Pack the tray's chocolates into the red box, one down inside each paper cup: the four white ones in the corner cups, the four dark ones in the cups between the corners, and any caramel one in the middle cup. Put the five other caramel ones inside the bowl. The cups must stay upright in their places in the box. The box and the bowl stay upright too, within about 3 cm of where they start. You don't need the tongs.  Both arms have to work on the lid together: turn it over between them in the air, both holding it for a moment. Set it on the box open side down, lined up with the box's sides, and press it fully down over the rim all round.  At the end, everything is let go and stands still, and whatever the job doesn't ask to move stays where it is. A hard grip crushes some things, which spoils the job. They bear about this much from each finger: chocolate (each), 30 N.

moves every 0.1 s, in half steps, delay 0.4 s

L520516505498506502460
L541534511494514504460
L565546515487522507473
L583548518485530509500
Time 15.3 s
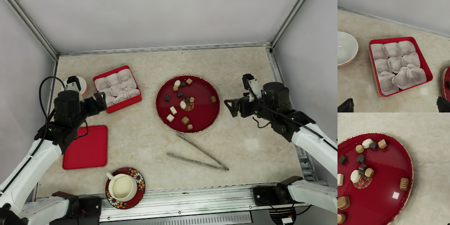C567 R567684345456564563589520542090 L429680343507559580595472513090

L573526517491528507500
L575502521491532509500
L577492521487534511500
L587494520483540515500
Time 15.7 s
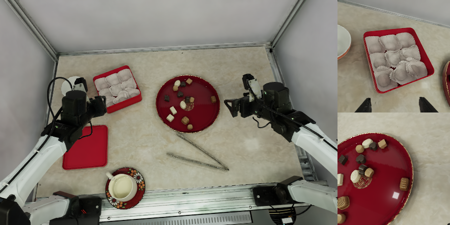C567 R567684345456564563589520542090 L436690343510567574597476509050

L590506510477542518500
L584516498473542520500
L581518494470542522500
L577516489470540522500
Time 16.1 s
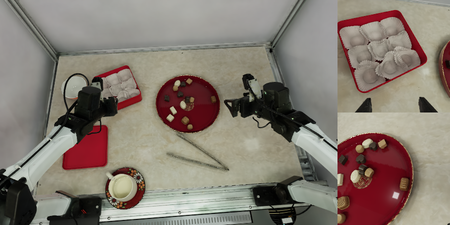C567 R567684345456564563589520542090 L447692347517572567598480496050

L575516487472540522500
L571516481473538520500
L568516479475538520500
L564516476475536520500
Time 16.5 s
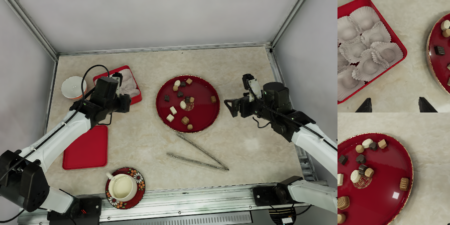C567 R567684345456564563589520542090 L459695348521582553597488480050

L562514474477534520500
L560514474477534520500
L556512472479532521500
L552512472479530519500
